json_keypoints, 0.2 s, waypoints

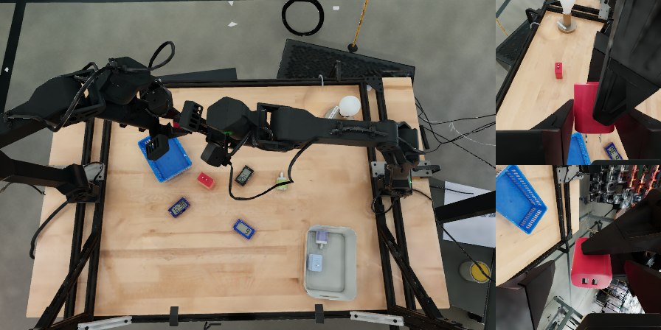R 93 105 328, 31 81 -50, -1 52 85, 66. L 93 123 321, 5 -68 -73, -97 -20 11, 33. Camera -185 -17 996, 26 -1 -97, -2 -100 1
{"right": {"points": [55.7, 8.0, 387.3, 93.4, 82.9, 291.4, 92.2, 127.9, 364.4]}, "left": {"points": [86.6, 204.5, 408.7, 67.3, 117.7, 323.9, 118.7, 128.2, 317.9]}}

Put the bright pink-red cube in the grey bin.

{"right": {"points": [57.7, 15.6, 383.3, 94.9, 104.0, 309.5, 94.4, 120.9, 336.2]}, "left": {"points": [86.7, 205.4, 408.9, 83.1, 121.4, 322.6, 102.7, 125.4, 320.3]}}
